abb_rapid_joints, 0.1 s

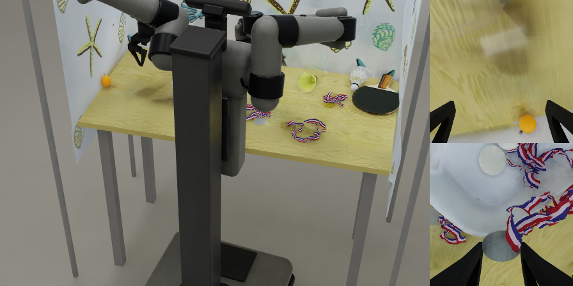R joints -74 34 -79 -128 -10 49 -75, 366 29 116, 0 1 -100, 80 60 1, 37. L joints -34 127 -41 -142 7 -1 -55, 319 353 134, 0 0 -100, -98 18 0, 89. Torso joints 509. Base. Camera -1504 -576 1332, 74 28 -61, 35 -94 0
T_ROB_R: MoveAbsJ [-73.9,33.8,-79.2,-128.0,-10.2,48.5,-75.1], vmax, fine, tool0;
T_ROB_R: g_MoveTo 37.3;
T_ROB_L: MoveAbsJ [-34.3,126.6,-41.2,-142.3,7.2,-0.6,-55.5], vmax, fine, tool0;
T_ROB_L: g_MoveTo 89.1;
Set_torso [509.2];
Set_base [0.0,0.0,0.0];

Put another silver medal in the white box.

T_ROB_R: MoveAbsJ [-74.1,24.1,-80.6,-122.4,-13.5,40.5,-76.9], vmax, fine, tool0;
T_ROB_R: g_MoveTo 24.5;
Set_base [-0.1,0.2,0.0];
